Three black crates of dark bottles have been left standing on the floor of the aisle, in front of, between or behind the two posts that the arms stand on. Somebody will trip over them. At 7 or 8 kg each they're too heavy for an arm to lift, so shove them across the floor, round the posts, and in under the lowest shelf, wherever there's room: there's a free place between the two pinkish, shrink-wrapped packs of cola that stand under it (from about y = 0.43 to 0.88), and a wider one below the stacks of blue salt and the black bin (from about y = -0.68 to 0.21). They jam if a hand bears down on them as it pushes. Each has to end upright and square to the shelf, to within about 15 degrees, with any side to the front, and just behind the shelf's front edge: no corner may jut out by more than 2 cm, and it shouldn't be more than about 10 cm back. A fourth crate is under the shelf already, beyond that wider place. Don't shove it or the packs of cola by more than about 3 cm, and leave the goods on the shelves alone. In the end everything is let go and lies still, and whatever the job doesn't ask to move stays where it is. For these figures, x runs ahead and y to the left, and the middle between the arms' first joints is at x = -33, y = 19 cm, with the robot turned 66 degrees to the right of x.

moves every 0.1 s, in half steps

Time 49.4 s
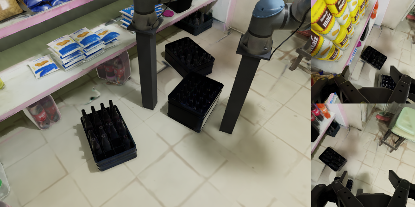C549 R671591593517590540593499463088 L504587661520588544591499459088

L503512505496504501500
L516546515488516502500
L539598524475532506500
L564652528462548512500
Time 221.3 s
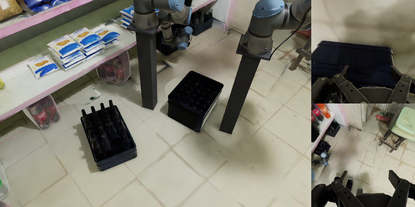C549 R671591593517590540593499463088 L535848734468582547428512431088

L489488517
L488488514
L490488515
L492490513
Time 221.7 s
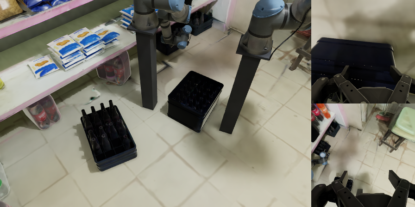C549 R671591593517590540593499463088 L533847736468582547428512431088

L490490515
L487488516
L485486518
L484486522
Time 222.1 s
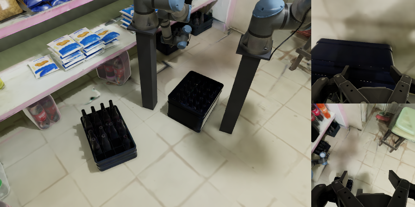C549 R671591593517590540593499463088 L533847735469583547428511432088

L500500500500500500500
L500500500
L508506487
L505504493
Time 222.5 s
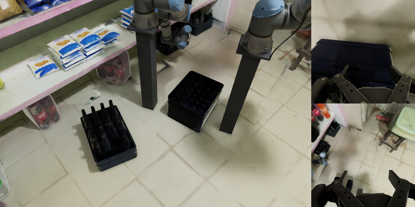C549 R671591593517590540593499463088 L533847735469583547428511432088

L505502497
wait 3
L507498495
L512494488
L517492484
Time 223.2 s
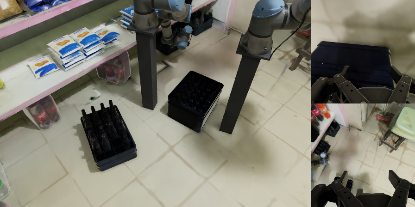C549 R671591593517590540593499463088 L535847733469583546428511432088

L514490488
L514490490
L514492490
L513492492
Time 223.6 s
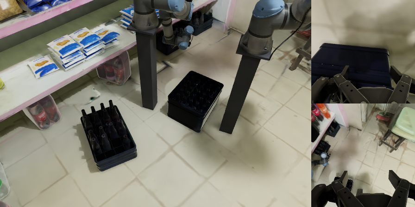C549 R671591593517590540593499463088 L537846730469583546428511432088

L511492494
L509492495
L509492495
L509494495
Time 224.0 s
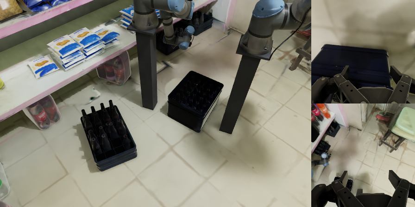C549 R671591593517590540593499463088 L538845729469583546428511432088

L507494497
L506496499
L506496499
L507494497
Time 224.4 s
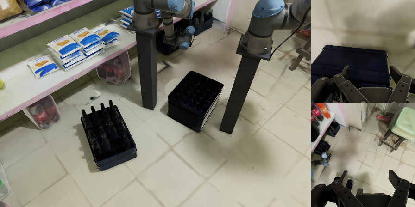C549 R671591593517590540593499463088 L539845728469583546428511432088

L505494497
L504494499
L506496499
L506496499
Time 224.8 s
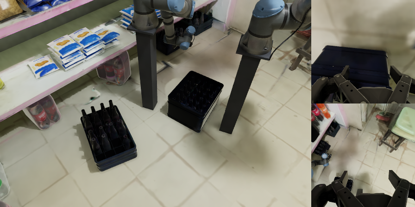C549 R671591593517590540593499463088 L540844727469583546428511432088

L506496499
L504494499
L504494499
L504494499
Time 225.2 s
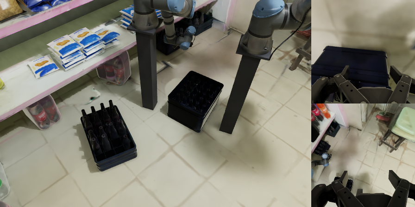C549 R671591593517590540593499463088 L540844726469583546428511432088

L506496499
L506496499
L504496501
L502496502
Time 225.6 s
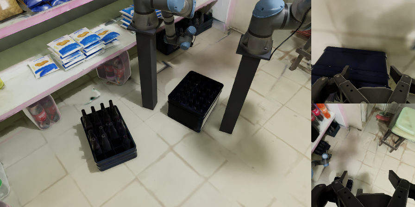C549 R671591593517590540593499463088 L541844726469583546428511432088

L502498502
hold
hold
hold
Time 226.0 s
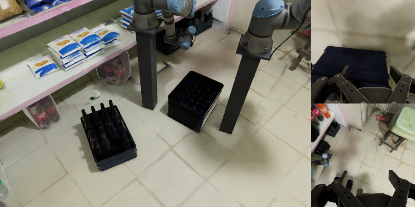C549 R671591593517590540593499463088 L541843726469583547428511432088

hold
L507498497
L523494485498500500500
L548490467494500499500
L573482447490502498500
L593474423488502498500
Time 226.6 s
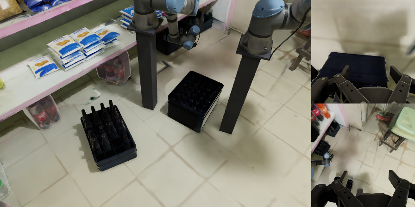C549 R671591593517590540593499463088 L550842719469585543428509432088

L607464399486504498500
L613456374484504500500
L612446352484504501500
L606432328483502505500
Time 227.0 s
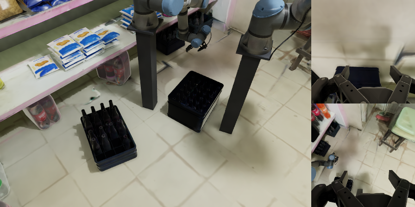C549 R671591593517590540593499463088 L570833695470589535426501433088

L591420306483502507500
L572408287482502511500
L549398275484502514500
L524388267487502516500
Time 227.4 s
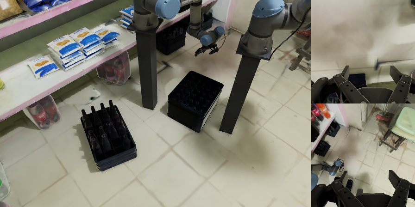C549 R671591593517590540593499463088 L582817656463589526426489434088

L496382269491502517500
L467376272493502519500
L440374286495502519500
L422372300499504522500
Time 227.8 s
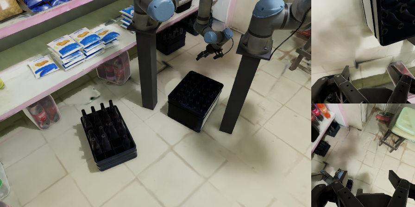C549 R671591593517590540593499463088 L575794616453585523427477436088

L406378321501504520500
L399384345503504519500
L396394373503502517500
L403406396506504515500
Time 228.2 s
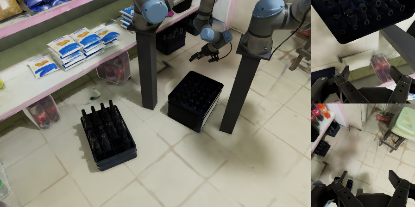C549 R671591593517590540593499463088 L557774588443578525429469437088

L417424422506502513500
L434444443505502509500
L461466468503502505500
L482484485
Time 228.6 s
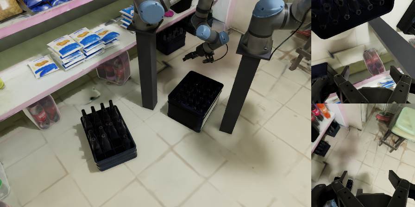C549 R671591593517590540593499463088 L546765579440575528430467437088

L498496498
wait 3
L498500486
L488502446
L471504390502500502500
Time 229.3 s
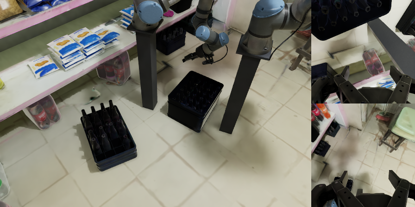C549 R671591593517590540593499463088 L544764573440574529429467437088

L447502348504500503500
L423498330507502505500
L400494337511502506500
L393492358513502506500
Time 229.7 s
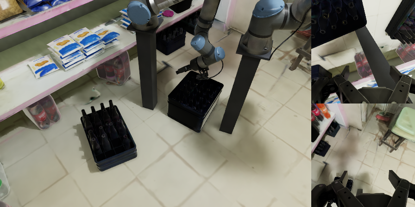C549 R671591593517590540593499463088 L530764544438571533430468436088

L402490392512500504500
L429492434508500503500
L466496472
L491500495
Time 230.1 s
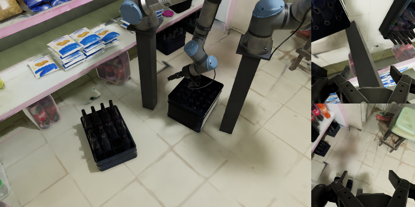C549 R671591593517590540593499463088 L519763533437568536430470435088

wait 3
L501504496
L509516483500502498500
L520534463501502496500
L531552442501504494500
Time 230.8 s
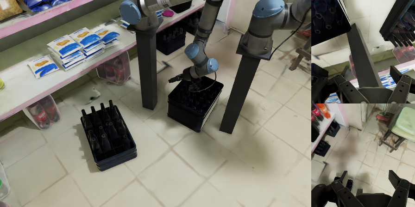C549 R671591593517590540593499463088 L521766529438569537429471436088

L537568421501504492500
L536582400502506490500
L531596377502508488500
L522604360502508488500
